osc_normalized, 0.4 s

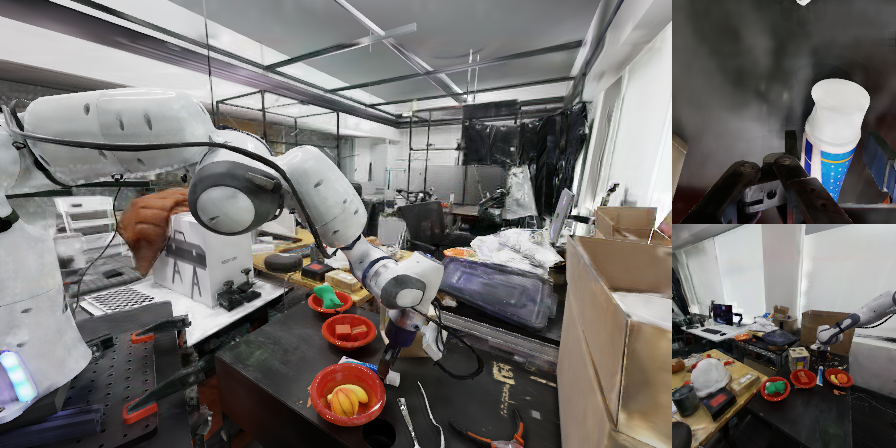R 636 -132 22, -19 18 -96, -89 -45 9, 48. Camera 179 -564 558, 56 80 -20, 82 -57 0

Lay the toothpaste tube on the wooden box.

[0.001, -0.001, 0.003, 0.000, 0.000, 0.000, -0.09]
